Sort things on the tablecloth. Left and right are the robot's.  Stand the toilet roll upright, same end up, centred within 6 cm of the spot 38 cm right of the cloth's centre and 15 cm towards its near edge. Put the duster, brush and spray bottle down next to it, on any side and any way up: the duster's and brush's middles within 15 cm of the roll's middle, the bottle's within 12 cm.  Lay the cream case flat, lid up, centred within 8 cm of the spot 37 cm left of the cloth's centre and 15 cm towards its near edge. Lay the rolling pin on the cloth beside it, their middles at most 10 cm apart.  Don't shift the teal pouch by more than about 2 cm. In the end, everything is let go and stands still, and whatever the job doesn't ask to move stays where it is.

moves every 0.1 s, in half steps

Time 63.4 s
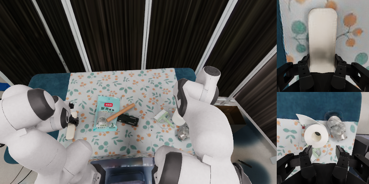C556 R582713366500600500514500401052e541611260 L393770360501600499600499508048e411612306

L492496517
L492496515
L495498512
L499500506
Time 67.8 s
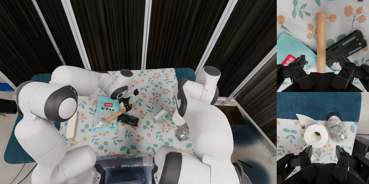C556 R582713366500600500514500401052e541611260 L481752387490599492562500422074e427616321

L496498500
L496498500
hold
hold
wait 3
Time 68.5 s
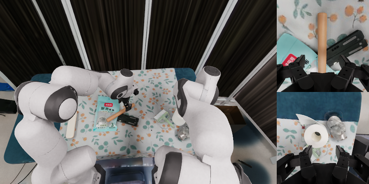C556 R582713366500600500514500401052e541611260 L481751387490599492562500422074e428616320

L496520498500500500478
L494540497500498500478
L494560495500498498481
L503574492
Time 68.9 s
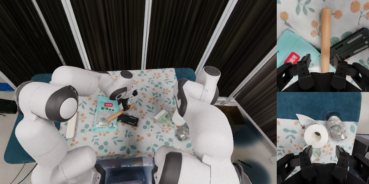C556 R582713366500600500514500401052e541611260 L477754388486599494562504422052e428617321

L511578491497500492500
L517576492495500491500
L519564494495498491500
L519554496495498491500
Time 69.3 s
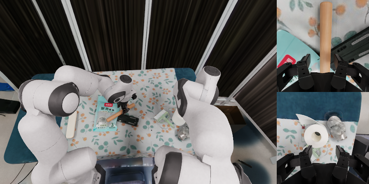C556 R582713366500600500514500401052e541611260 L476762386486599494562503422052e427619326

L520538500495498491500
L520528502497498492500
L520522504497500492500
L519520506499500492500
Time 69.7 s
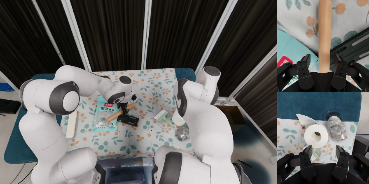C556 R582713366500600500514500401052e541611260 L476763386487599493562503422052e427621328

L519520506499500494500
L520520504497500494500
L518518504497498494500
L516514504496498496500
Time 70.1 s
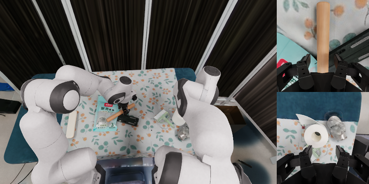C556 R582713366500600500514500401052e541611260 L478765386489599492562501422052e426622329

L510510505
L504504504
hold
L498494500
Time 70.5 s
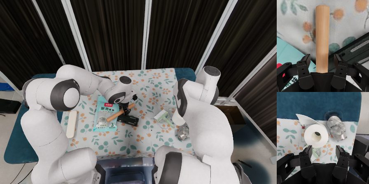C556 R582713366500600500514500401052e541611260 L479767387491599491563499422052e425624332

L496492500
L496492498
L496494498
L494494497
L494494497
L494494497
L494494497
L494494497
L494494497
L496496498
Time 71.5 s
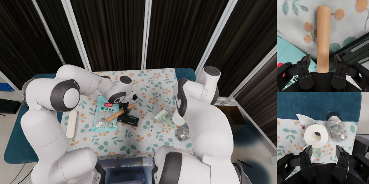C556 R582713366500600500514500401052e541611260 L479766387490599492563500422052e426623331

L498498496
L501500494
L501502494
L500502496
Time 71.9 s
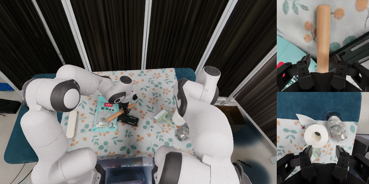C556 R582713366500600500514500401052e541611260 L479766387489599492562500422052e426623331

hold
hold
hold
L502500500500500498460
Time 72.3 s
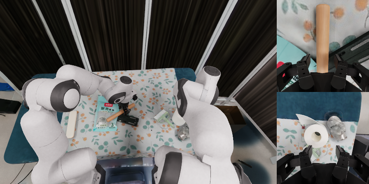C556 R582713366500600500514500401052e541611260 L479766386489599492562500422050e426623331

L502500500500500498460
L502500500500500498460
L502500500500500498467
L500500500500500498475
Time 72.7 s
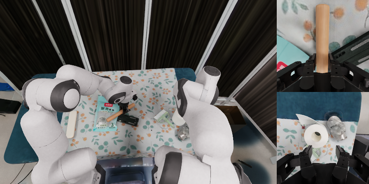C556 R582713366500600500514500401052e541611260 L479766386489599492562500422025e426623331

L500500500500500498475
L500500500500500498475
hold
hold
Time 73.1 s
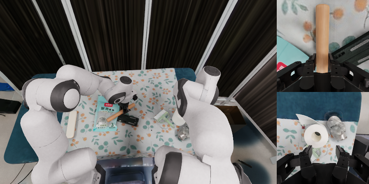C556 R582713366500600500514500401052e541611260 L479766386490599492562500422025e426623331

hold
hold
L500478502
L502456502
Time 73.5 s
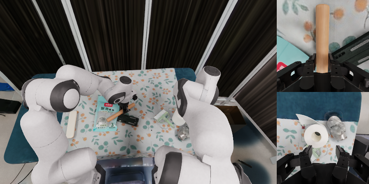C556 R582713366500600500514500401052e541611260 L479765387491599492563500422025e426622330

L496426502500498500490
L484400498500498502490
L439404484502484502490
L399418470502472502490
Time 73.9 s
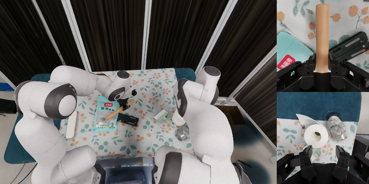C556 R582713366500600500514500401052e541611260 L478754387494599491567498426025e427616320

L356442453504454502490
L331458445506442503490
L321472444510434503490
L323478444514432503490
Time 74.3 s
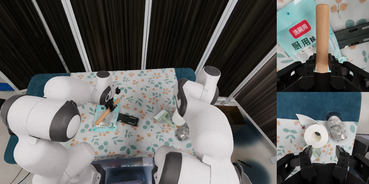C556 R582713366500600500514500401052e541611260 L454749379499599490587496450025e434609301

L328488448516430504490
L336496451514430503490
L348508454512434501490
L359516460510436499490
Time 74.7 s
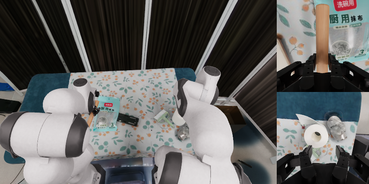C556 R582713366500600500514500401052e541611260 L430749372498600495598501481025e442608289

L383532468508448497490
L402544476507458495490
L443560488505474494490
L478578502503486492490
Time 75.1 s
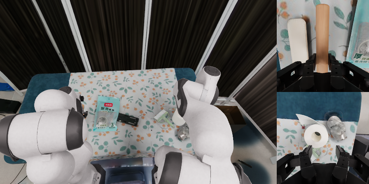C556 R582713366500600500514500401052e541611260 L409755364495600500600505506025e438608292

L507584513501494492490
L526586521499498488490
L534572526500498484490
L529556527500498484490
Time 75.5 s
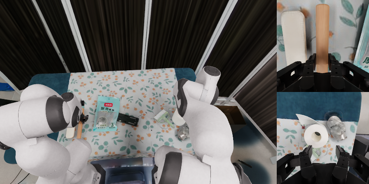C556 R582713366500600500514500401052e541611260 L409765363495600500600505508025e424609301

L517536530499500488490
L511520531499500492490
L511512529501502494490
L513508527
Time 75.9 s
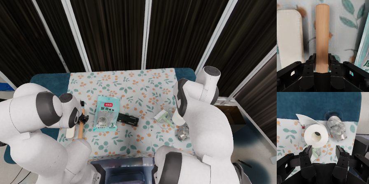C556 R582713366500600500514500401052e541611260 L409767363498600500600502508025e418610304

L514508525
L514508523
L512508521
L509508515
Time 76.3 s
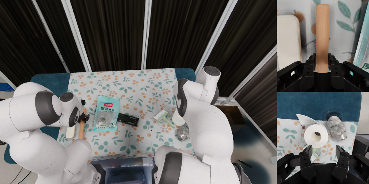C556 R582713366500600500514500401052e541611260 L411767366499600501600501507025e417611305

L505508507
L500506500
hold
L496498496
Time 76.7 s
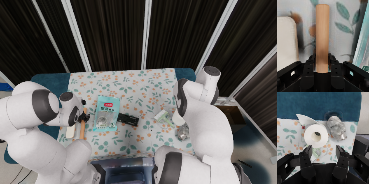C556 R582713366500600500514500401052e541611260 L411769367501600500600499507025e414612307

L496496498
L498494498
L498494498
L498494500
L498494500
L498494500
L498494498
L498494498
L498494498
L498494498
L498496498
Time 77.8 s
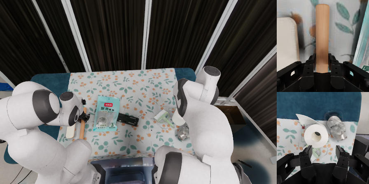C556 R582713366500600500514500401052e541611260 L411768367500600500600500507025e415612307

L498498496
L500500496
L501502494
L503502494498498498520
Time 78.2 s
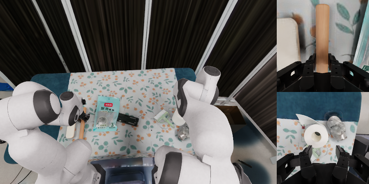C556 R582713366500600500514500401052e541611260 L411768367500600500600500507025e415611306

L502502496500498498520
L500502498500498498520
L498502498500498500511
hold
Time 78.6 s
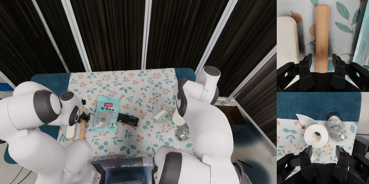C556 R582713366500600500514500401052e541611260 L411768366500600500600500507045e415611306

hold
hold
hold
hold
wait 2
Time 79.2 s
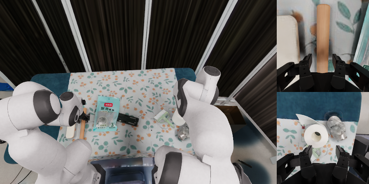C556 R582713366500600500514500401052e541611260 L411768366500600500600500508045e415611306

L500500502
hold
L502476502
L502454502
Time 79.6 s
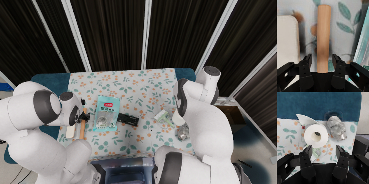C556 R582713366500600500514500401052e541611260 L411767367501600500600499510045e418611305

L500404500
L493362493500506504500
L491328493499508508500e727494326
L496302502503508510500
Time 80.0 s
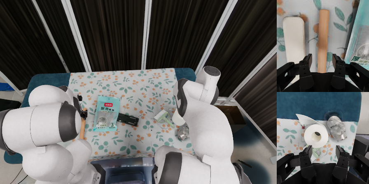C556 R582713366500600500514500401052e541611260 L410753366503600498599497510045e437608292

L503312508505506509500
L509338509506506505500
L512386505504506498500
L514424503503506494500
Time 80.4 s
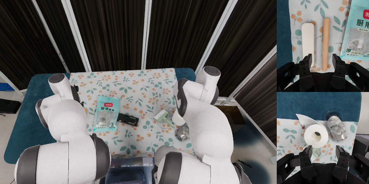C556 R582713366500600500514500401052e541611260 L409729366496600500599504510045e458613272

L516462506501506490500
L516486506499506490500
L517496508499506490500
L519500508499506490500
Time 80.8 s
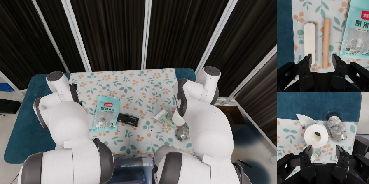C556 R582713366500600500514500401052e541611260 L408725366496600500599504510045e460614269

L519500508499506490500
L519500508499506490500
L515498508499504490500
L511500509499502494500
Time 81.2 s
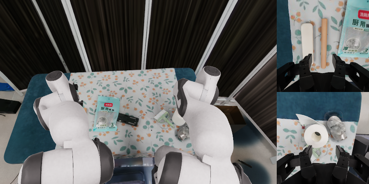C556 R582713366500600500514500401052e541611260 L410725366498600500600502508045e460614269

L507500507
L503504506
L504506504
L502506502
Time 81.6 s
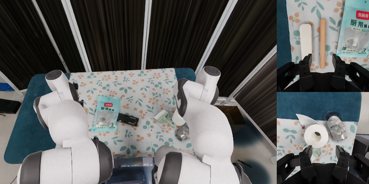C556 R582713366500600500514500401052e541611260 L411725367499600500600501507045e460614269

L500504502
hold
hold
L496498500
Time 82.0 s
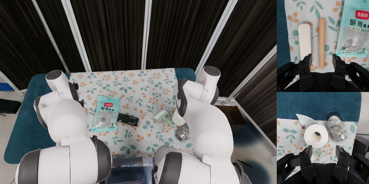C556 R582713366500600500514500401052e541611260 L411725367501600499600499507045e459613270

L496498500
L496498500
L496498500
L496498500
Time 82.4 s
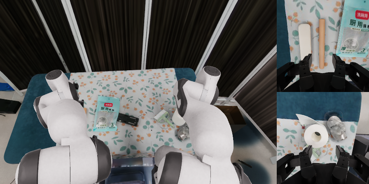C556 R582713366500600500514500401052e541611260 L411725367500600499600500507045e459613270

L496500500
hold
hold
L498500498
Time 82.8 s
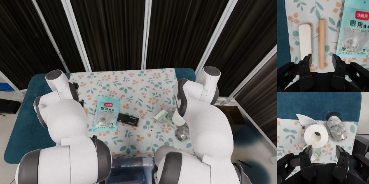C556 R582713366500600500514500401052e541611260 L411725368500600500600500507045e459613270

L498500496
L498500496
L498500496
L498500496
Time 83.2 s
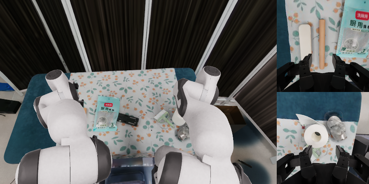C556 R582713366500600500514500401052e541611260 L411725368500600500600500507045e459613270

L498500496
L498500496
L498500496
L498500496
L498500498
done
